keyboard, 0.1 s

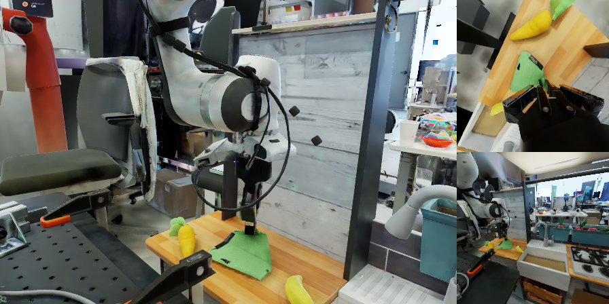R 46 324 622, -3 100 2, 21 -1 98, 9. Camera 379, 0 25 97, 100 0 0

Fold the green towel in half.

> x9
